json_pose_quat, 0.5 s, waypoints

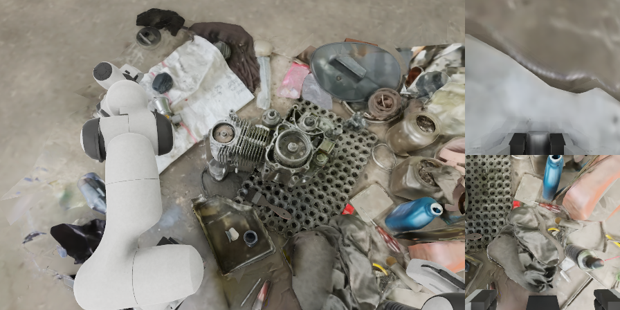R 329 -271 446, 1 -1 -100, 0 -100 1, 77. L 435 883 19, 21 17 -96, 98 -4 21, 19. Camera 145 140 1113, 27 18 -95, 57 -82 0
{"right": {"position": [0.329, -0.271, 0.446], "rotation": [0.003, 1.000, -0.002, 0.004], "gripper": 0.077}, "left": {"position": [0.435, 0.883, 0.019], "rotation": [0.014, 0.707, 0.694, 0.134], "gripper": 0.019}}

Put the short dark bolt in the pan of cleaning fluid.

{"left": {"position": [0.434, 0.880, 0.044], "rotation": [0.014, 0.710, 0.692, 0.129], "gripper": 0.006}}
